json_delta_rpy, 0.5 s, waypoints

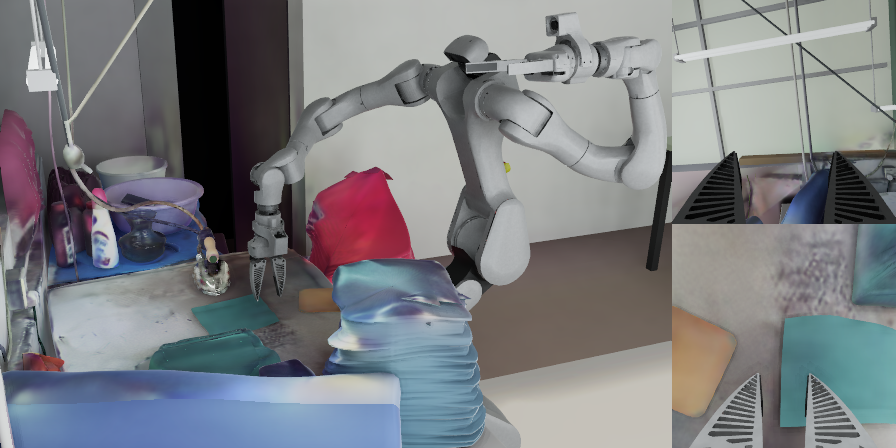R 491 -175 54, 4 1 -100, 99 12 4, 59. L 203 432 744, 100 9 -1, 9 -99 -11, 119. Camera 986 1676 956, -33 -88 -34, -94 35 0

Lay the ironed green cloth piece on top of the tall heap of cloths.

{"right": {"position": {"x": -3.4, "y": -0.7, "z": -3.3}, "rotation": {"roll": -0.2, "pitch": 0.3, "yaw": 0.0}, "grip": 0.50}, "left": {"position": {"x": 0.0, "y": -0.1, "z": -0.2}}}
